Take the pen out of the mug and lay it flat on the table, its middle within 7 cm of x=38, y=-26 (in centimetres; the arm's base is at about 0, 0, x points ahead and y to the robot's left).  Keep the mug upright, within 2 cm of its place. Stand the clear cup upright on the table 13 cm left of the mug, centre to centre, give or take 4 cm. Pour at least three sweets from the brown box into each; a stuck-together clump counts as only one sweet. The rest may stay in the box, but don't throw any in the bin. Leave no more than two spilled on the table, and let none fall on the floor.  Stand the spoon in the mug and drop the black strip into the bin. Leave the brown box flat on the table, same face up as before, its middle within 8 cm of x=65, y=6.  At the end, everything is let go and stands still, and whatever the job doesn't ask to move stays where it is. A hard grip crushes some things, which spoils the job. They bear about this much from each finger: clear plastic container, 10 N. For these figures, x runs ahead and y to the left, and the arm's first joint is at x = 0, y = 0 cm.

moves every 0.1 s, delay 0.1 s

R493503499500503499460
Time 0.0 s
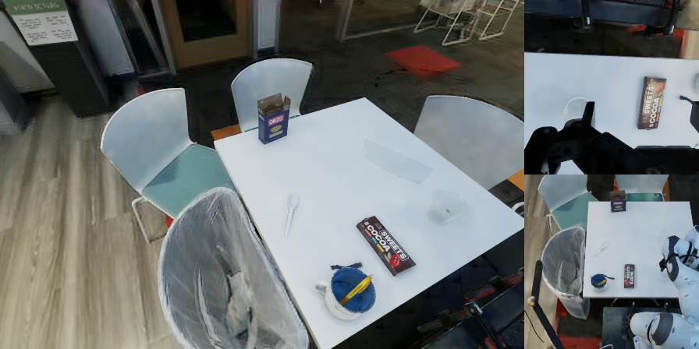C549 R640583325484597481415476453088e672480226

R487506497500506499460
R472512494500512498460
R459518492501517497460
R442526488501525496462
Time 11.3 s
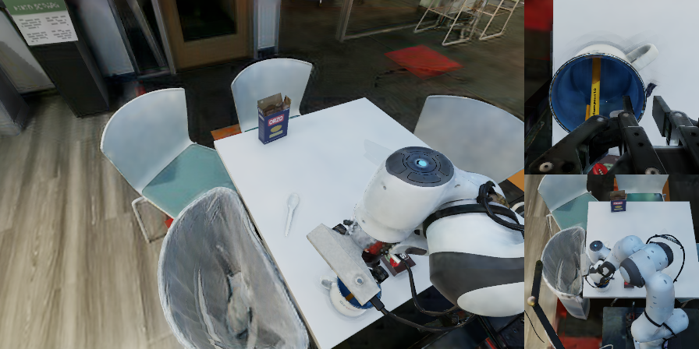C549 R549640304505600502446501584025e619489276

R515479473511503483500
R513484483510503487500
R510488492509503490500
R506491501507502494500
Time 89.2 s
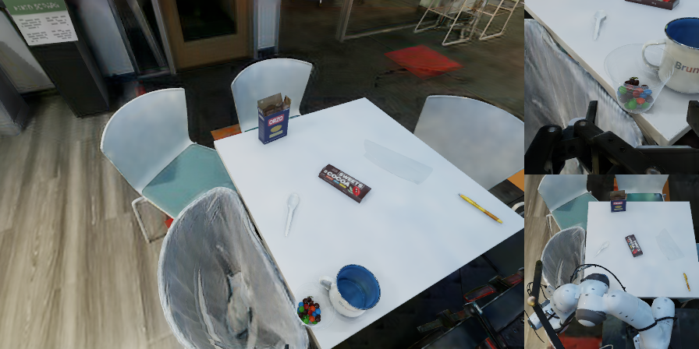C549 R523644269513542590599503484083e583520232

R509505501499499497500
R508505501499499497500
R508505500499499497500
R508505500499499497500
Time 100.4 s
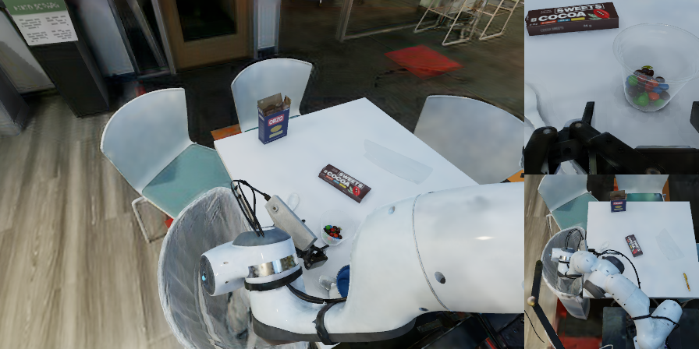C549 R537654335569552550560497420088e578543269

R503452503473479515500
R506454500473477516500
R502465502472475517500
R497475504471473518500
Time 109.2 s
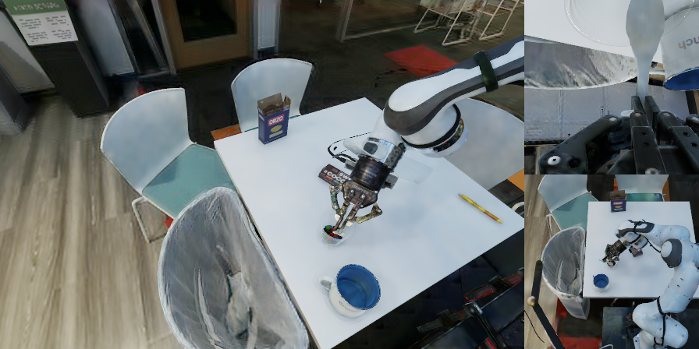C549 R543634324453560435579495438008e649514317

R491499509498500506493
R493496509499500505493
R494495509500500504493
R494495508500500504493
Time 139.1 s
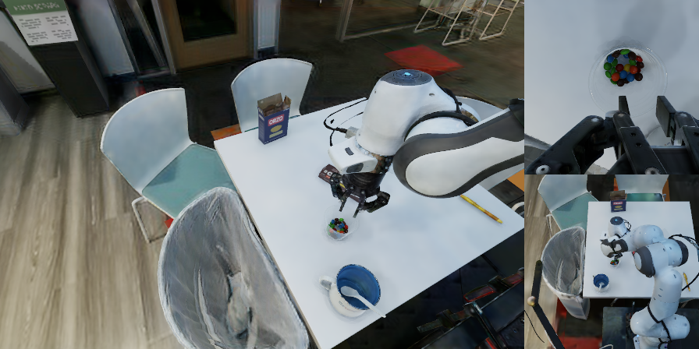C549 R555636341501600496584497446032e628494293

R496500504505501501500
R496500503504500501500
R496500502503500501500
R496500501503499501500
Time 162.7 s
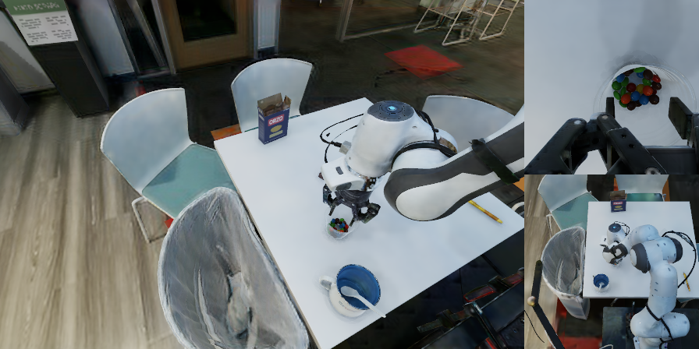C549 R554649343501600500583499444055e622501298

R502491497
R503493497
R503496496
R503499497
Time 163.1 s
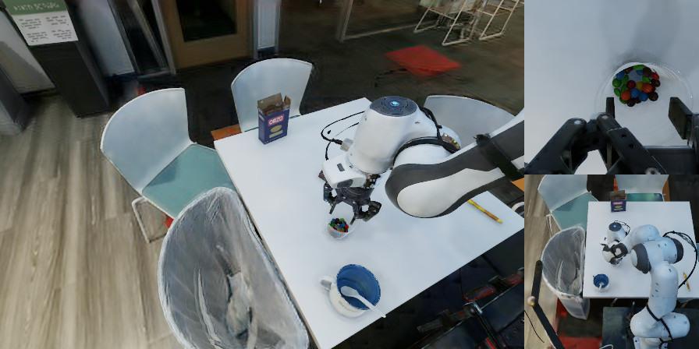C549 R554647343501600500583499444055e623500297

R501500498
hold
hold
R498501501
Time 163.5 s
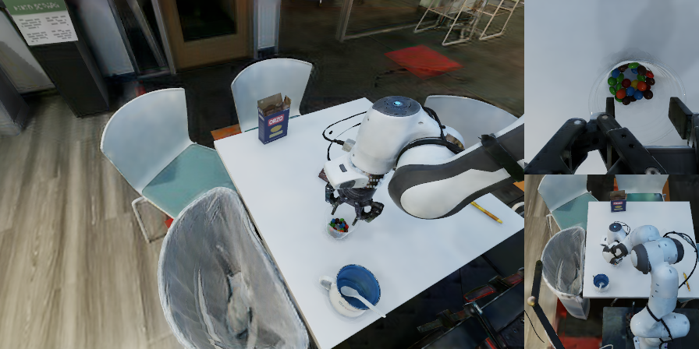C549 R555647342501600500583499445055e624499297

R498501501
R498501501
R498501501
R498501501
R498501501
R498501501
R498501501
R498501501
R498501501
R498501501
R498501501
R499501501
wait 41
R500500500500500500460
R500500500500500500460
R500500500500500500460
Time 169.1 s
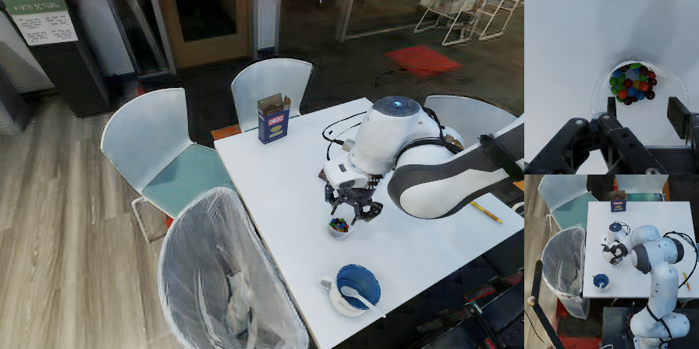C549 R555647342500600500583500444042e623500297

R500500500500500500460
R500500500500500500469
R500500500500500500479
R500500500500500500488
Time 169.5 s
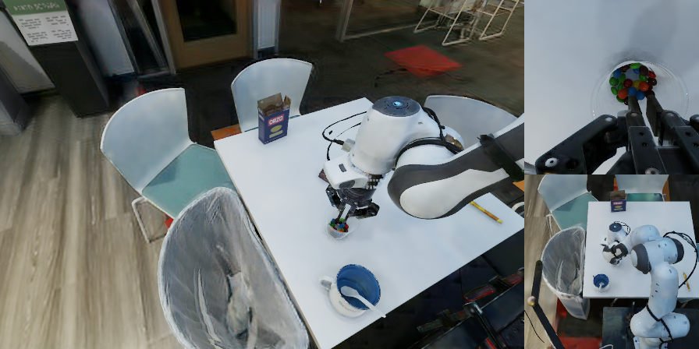C549 R555647342500600500583500444003e623500297

hold
hold
hold
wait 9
R500494500500500500540
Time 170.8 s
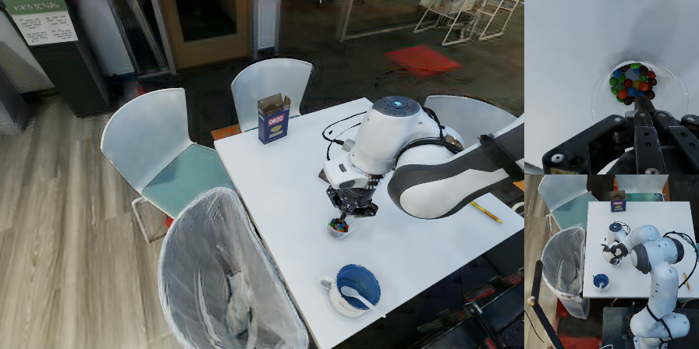C549 R555647342500600500583500444001e623500297

R500489500500501500540
R499482499501504500540
R499476498501508500540
R498477496502517500540
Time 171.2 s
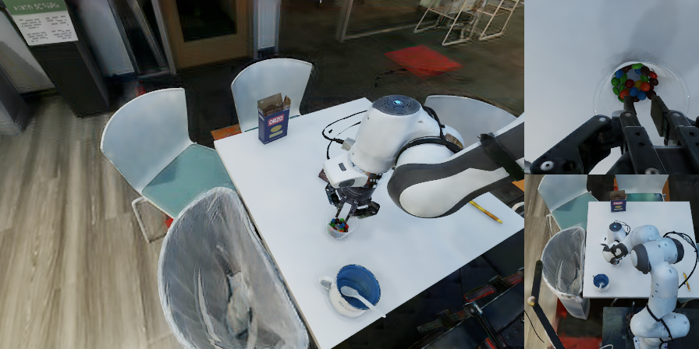C549 R554645343500600501582501443031e623499296

R498481492503525499540
R498487488504533499540
R498491486504537499539
R498492486505540499530
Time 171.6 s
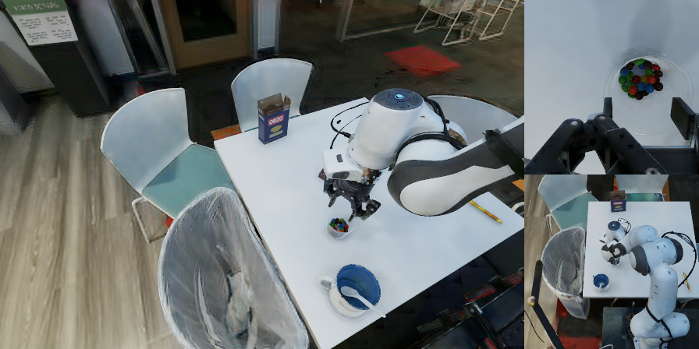C549 R552643343500600503568502427063e622498294

R497492487506541500520
R497492488507542501511
R497492488507542501500
R498492488507543501500
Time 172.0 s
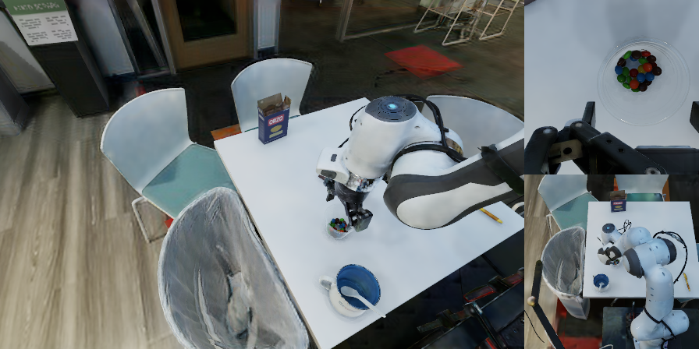C549 R550643341503600508535506406088e617497289

R498491489507543501500
R498491489507542501500
R497492490507542501500
R497492490506542501500
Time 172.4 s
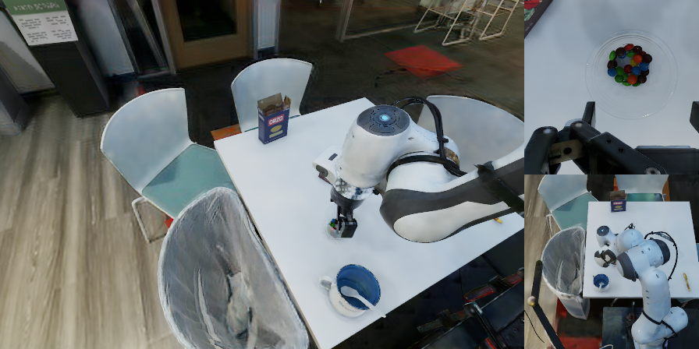C549 R548643339507599512495513401088e613497284

R497492490506543501500
R497492491505541500500
R496492491505540499500
R496493492504535499500
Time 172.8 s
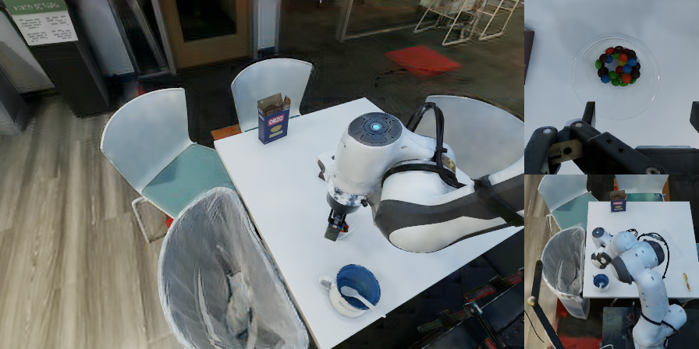C549 R547642337511598515452519414088e609497279

R496495493504532499500
R498501495503526499500
R500507497502521499500
R501511499501514499500
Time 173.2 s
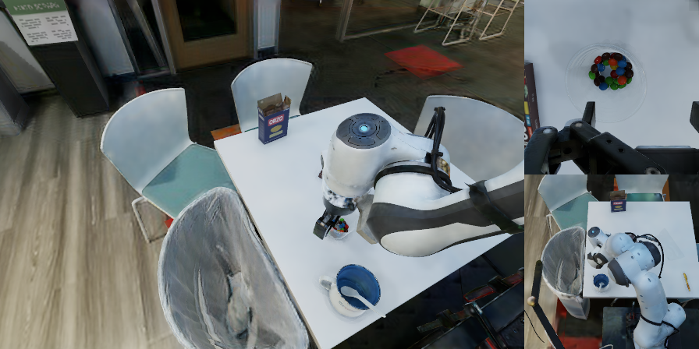C549 R545641335515598515432521430088e607497276

R502513500501509499500
R501509500500506499500
R500505500500504499500
R498502499500504500500
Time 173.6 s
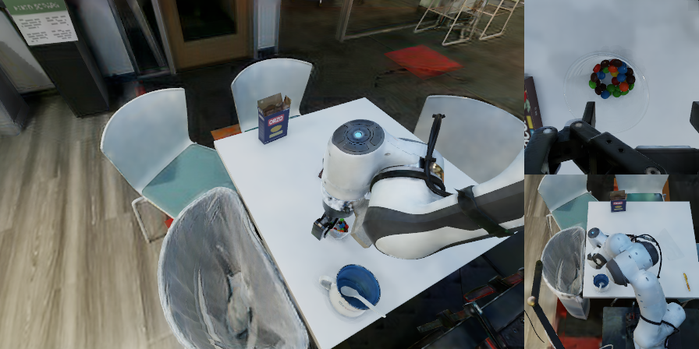C549 R547644336517598514429522434088e605499277

R497500499500503500500
R498500498500503500500
R498500498
R499500498
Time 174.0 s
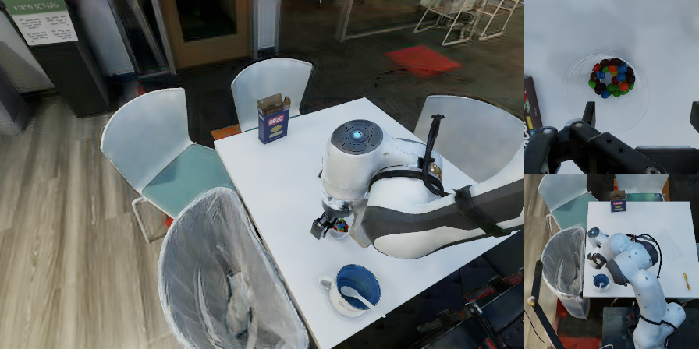C549 R546644336516598514428522434088e605499277

hold
hold
hold
hold
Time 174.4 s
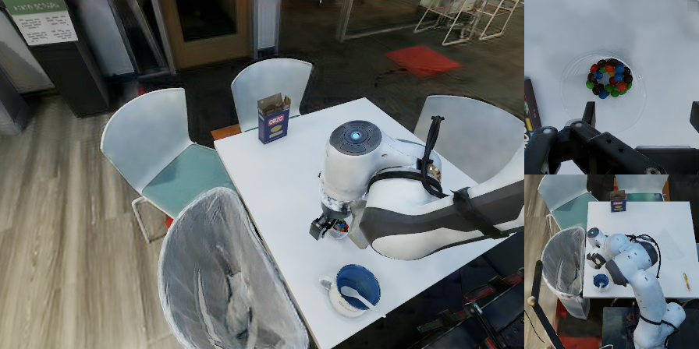C549 R546644335516598514427522436088e604499276

hold
hold
hold
hold
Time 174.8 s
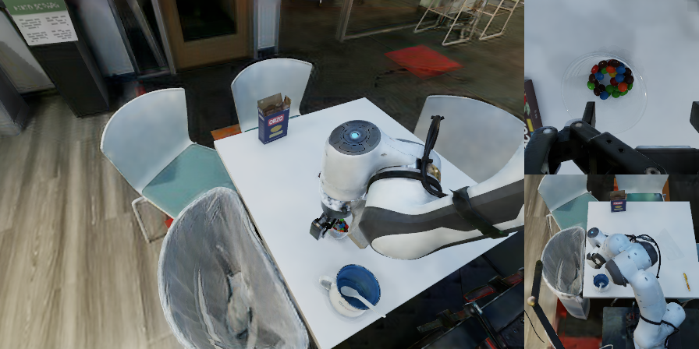C549 R546644335517598514427522436088e604500276

R500504500
R501507500
R502514500
R503519501
R502522502
R501524503
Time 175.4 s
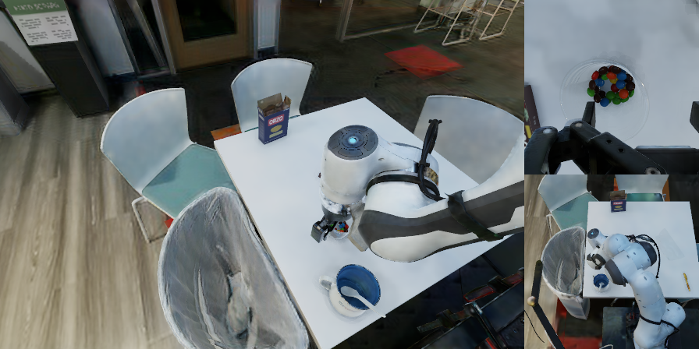C549 R548647335519597513427523436088e603501277

R499520503
R498515503
R496509503
R496504503
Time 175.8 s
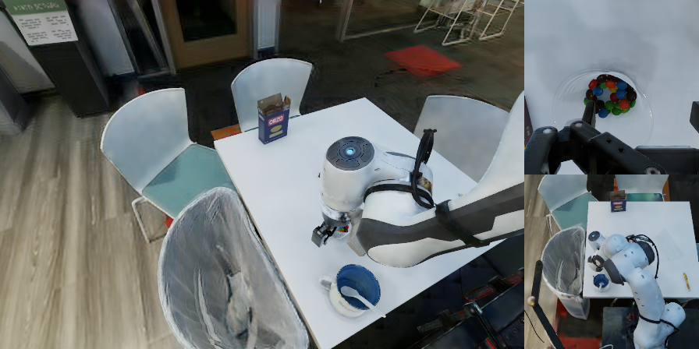C549 R549653335519597513427523436088e601503278

R496502503
R496501503
R496502502
R498502501
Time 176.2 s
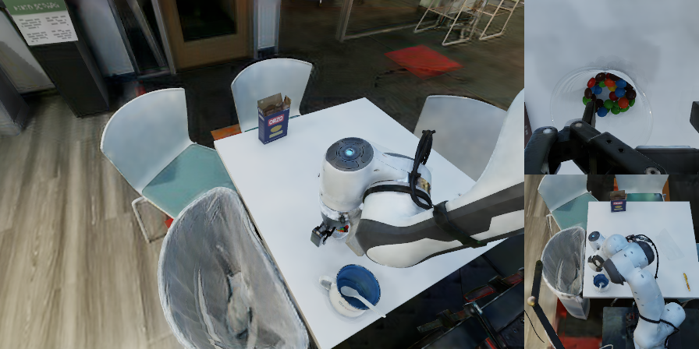C549 R548653335518597514427523436088e601504278

hold
hold
hold
hold
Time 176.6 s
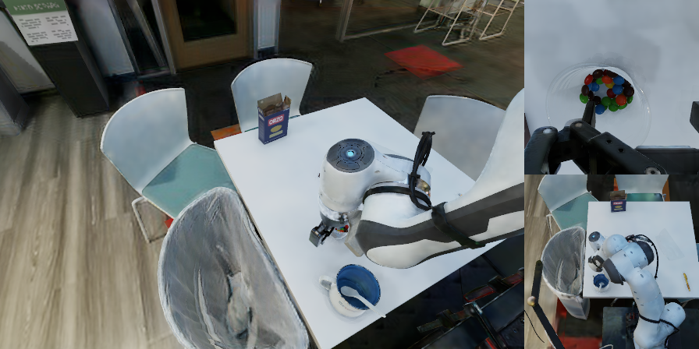C549 R547654335517598514427522436088e600504279

R502499500
R502499500
R502499500
R502499500
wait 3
R500498499
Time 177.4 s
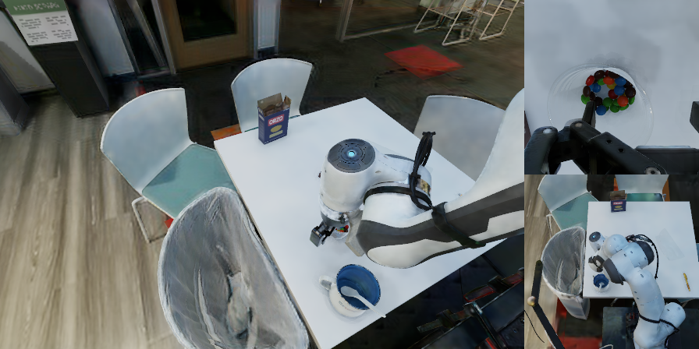C549 R548654336517598514427522436088e600504279

R500498499
R500498499
R500498499
R500498499
R500498499
R500498499
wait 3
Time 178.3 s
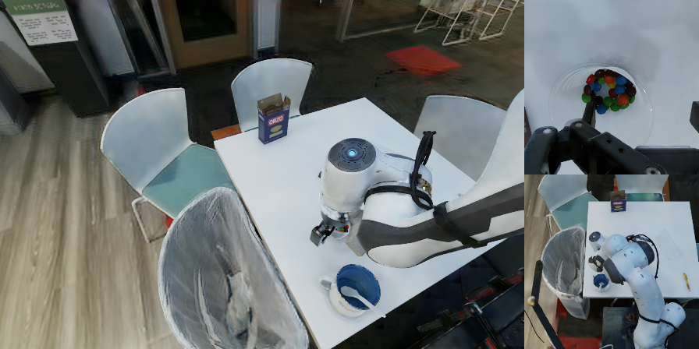C549 R548654336517598514427522436088e601504279

hold
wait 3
R500501500500500500460
R500500500500500500460
R500500500500500500460
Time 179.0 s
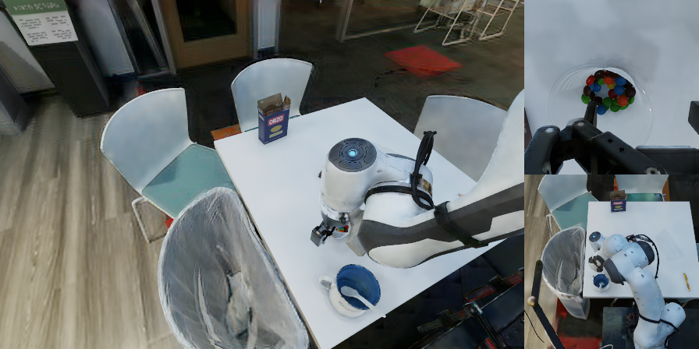C549 R548654336517598514427522436075e601504279

R500500500500500500460
R500500500500500500460
R500500500500500500460
R500500500500500500465
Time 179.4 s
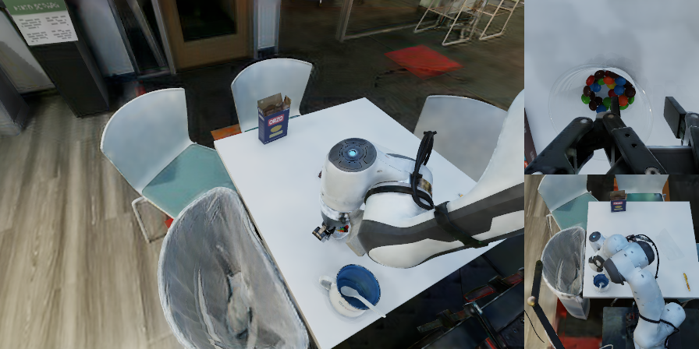C549 R548654336517598514427522436036e601504279

R500500500500500500475
R500500500500500500485
R500500500500500500494
hold
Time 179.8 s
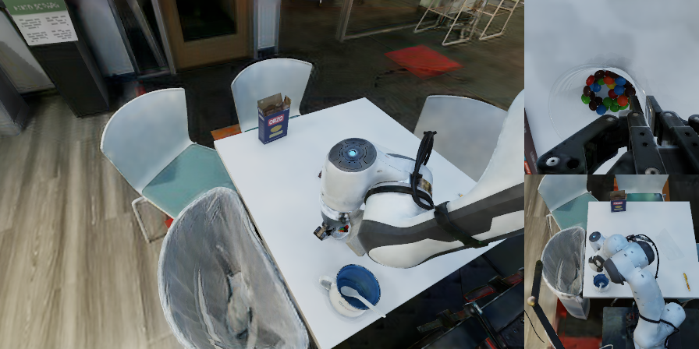C549 R548654336517598514427522436012e601504279

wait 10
R500499499498500502500
R499497499496500504500
R500496500494500507500
R501495501492500509500
R503494502491499510500
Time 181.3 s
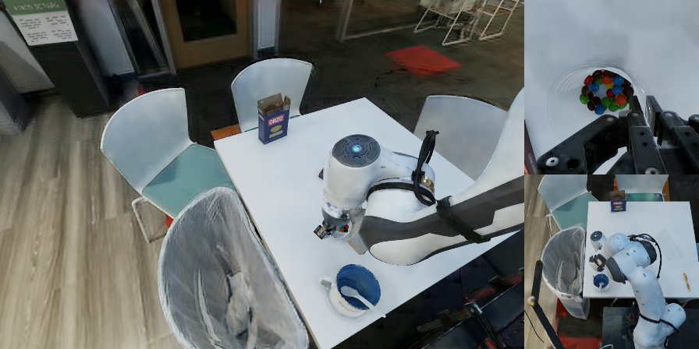C549 R548653336513599510425516436011e604503282

R504493502490499511500
R504493501490499511500
R504492501490499511500
R503493500492499509500
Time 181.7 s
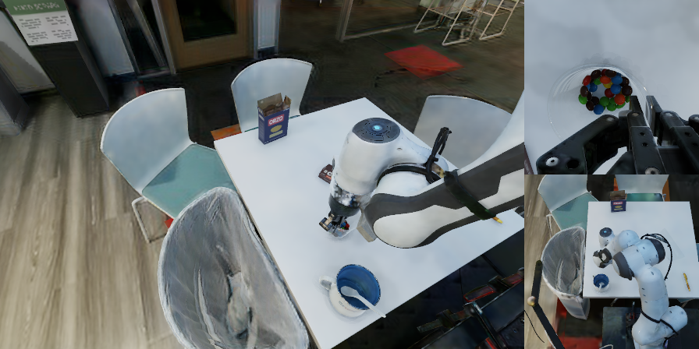C549 R549651337504600502424504435011e609501286

R503494501492498509500
R503494500492498510500
R502495500492499510500
R504495502492499510500
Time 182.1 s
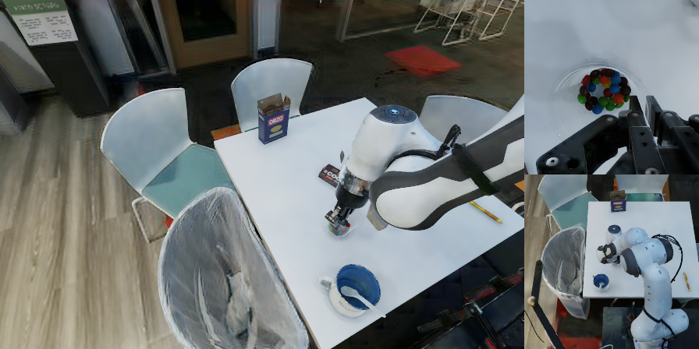C549 R550649338494600493424491435011e616500292

R505495503492499510500
R504496503492499510500
R504496503492499510500
R504496502492499510500
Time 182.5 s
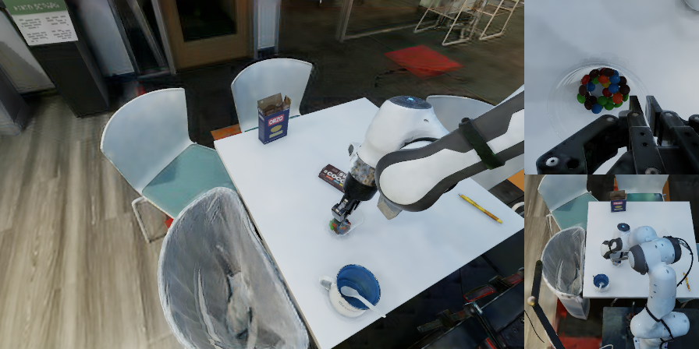C549 R552647339485598486426480436011e623499296

R504497501491499510500
R502500499493499507500
R500502498495499504500
R497504496496499502500
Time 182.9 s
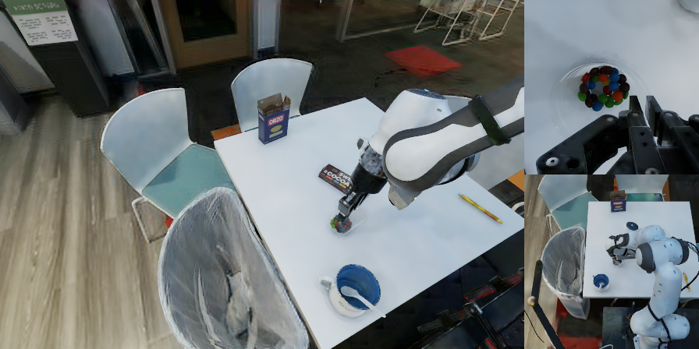C549 R554645341478596482427472437011e628499299

R495505494497499502500
R495505494497499502500
R497505496497499502500
R498505498
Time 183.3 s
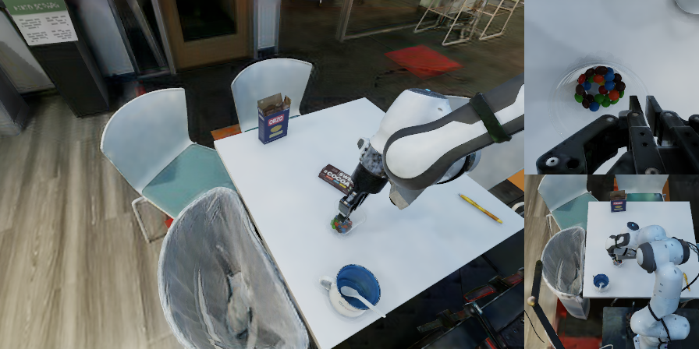C549 R553645340477595481428470437011e629499299

R498504500
R498503502
R498501503
R498500504
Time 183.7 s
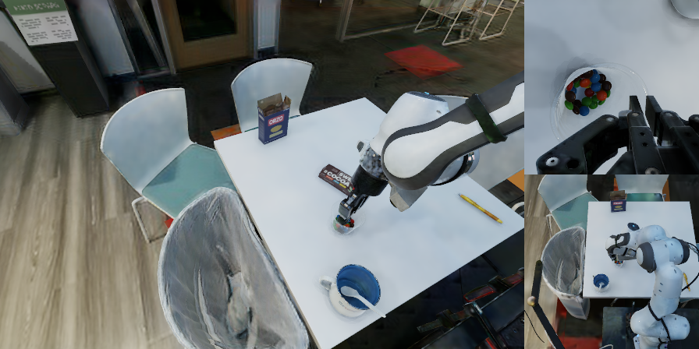C549 R553646339477595479429469437011e628500300

R498500503
R499500502
hold
hold
